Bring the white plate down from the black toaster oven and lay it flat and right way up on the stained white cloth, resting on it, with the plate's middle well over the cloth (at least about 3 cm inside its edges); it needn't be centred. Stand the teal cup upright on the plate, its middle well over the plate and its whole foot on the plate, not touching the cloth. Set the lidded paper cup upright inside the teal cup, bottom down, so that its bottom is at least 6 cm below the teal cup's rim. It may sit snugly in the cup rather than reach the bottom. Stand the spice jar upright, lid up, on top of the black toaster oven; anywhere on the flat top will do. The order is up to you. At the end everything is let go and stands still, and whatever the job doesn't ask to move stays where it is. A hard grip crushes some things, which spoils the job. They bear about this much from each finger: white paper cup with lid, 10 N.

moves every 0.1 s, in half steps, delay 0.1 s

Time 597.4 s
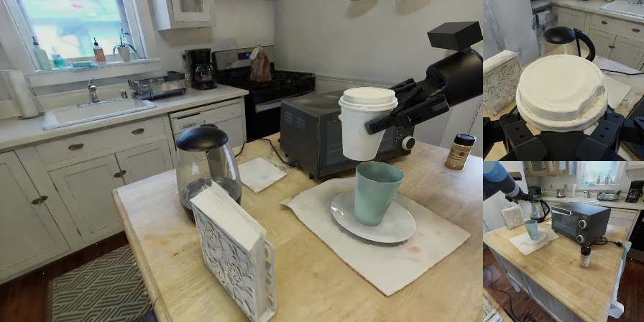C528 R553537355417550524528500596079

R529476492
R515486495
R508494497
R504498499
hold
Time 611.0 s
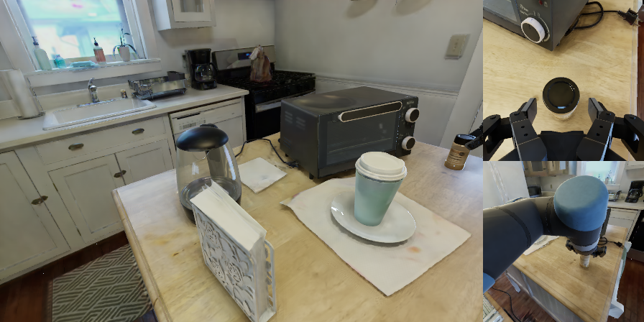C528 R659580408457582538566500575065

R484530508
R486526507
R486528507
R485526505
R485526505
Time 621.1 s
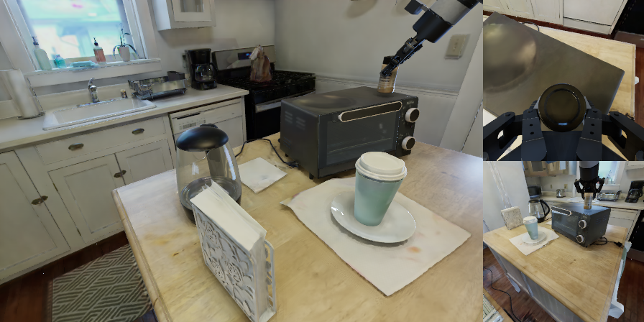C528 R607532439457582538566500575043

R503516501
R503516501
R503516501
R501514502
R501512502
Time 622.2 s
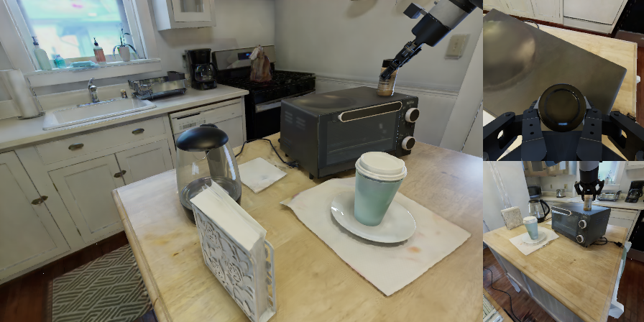C528 R607534439457582538566500575043

hold
hold
hold
R500498500500500500517
R500498500500500500517
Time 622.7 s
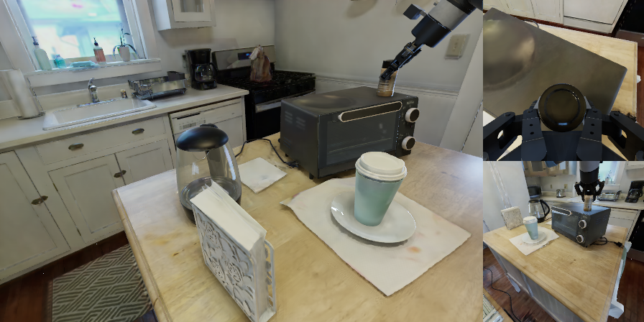C528 R607535439457582538566500575043

R500498500500500500517
R500498500500500500517
R500498500500500500517
hold
hold
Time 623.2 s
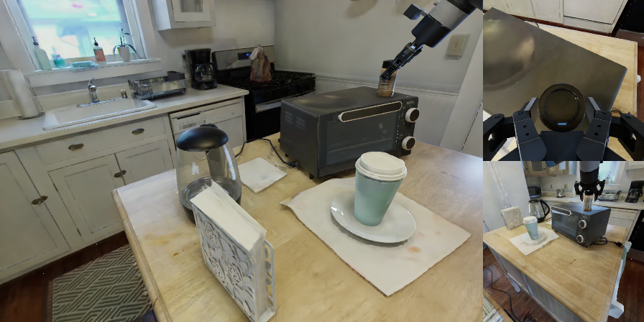C528 R607535439457582538566500575059

hold
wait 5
R505490496500500500526
R509480490500500500526
R514472486500500500526
R517464483500500500526
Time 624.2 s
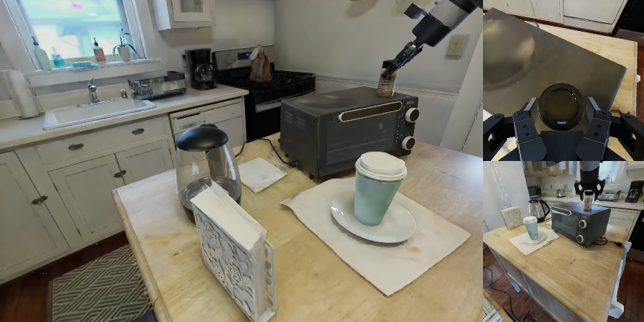C528 R608534439457582538566500575069

R519460482500500500516
R519458482
R521456482
R520456480
R520456480
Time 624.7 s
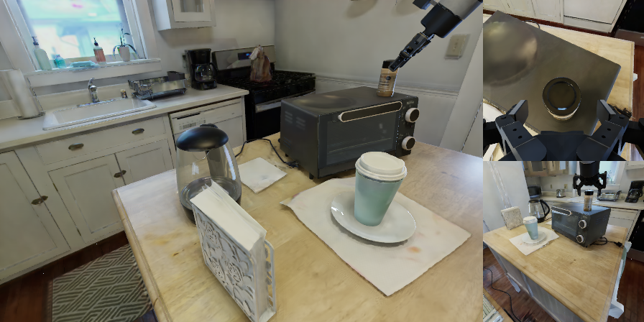C528 R611528436457582537566500575085

R520456480
R520456480
R520456480
R516464486
R511474490
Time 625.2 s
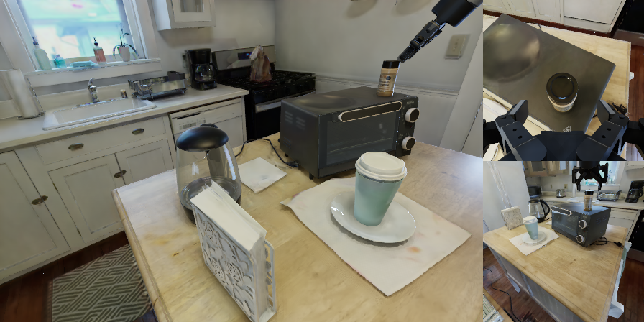C528 R614522434457582537566500575085

R506484494
R503490497
R499492498
R499494498
R500496500
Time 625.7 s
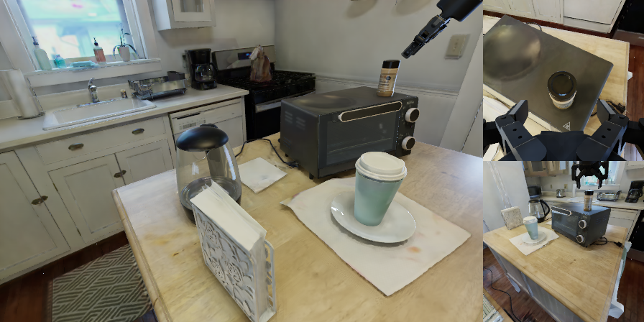C528 R615521433457582537566500575085

hold
hold
hold
hold
hold
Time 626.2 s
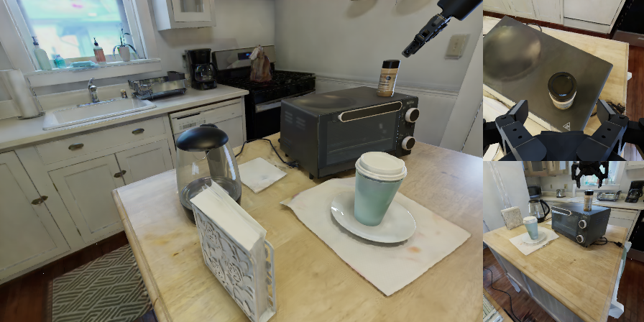C528 R615520433457582538566500575085

hold
hold
hold
hold
hold
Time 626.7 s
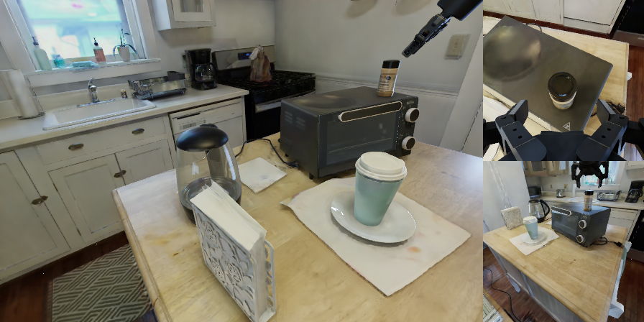C528 R615520433457582538566500575085

hold
hold
hold
hold
hold
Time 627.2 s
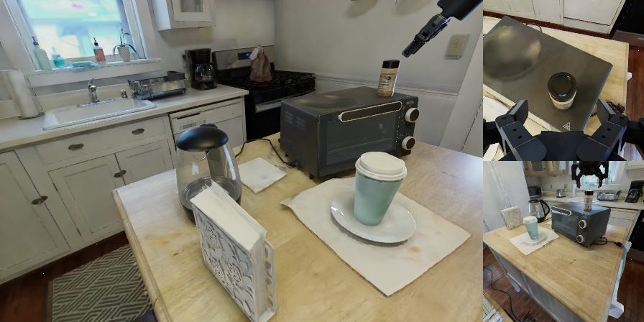C528 R615520433457582538566500575085

done
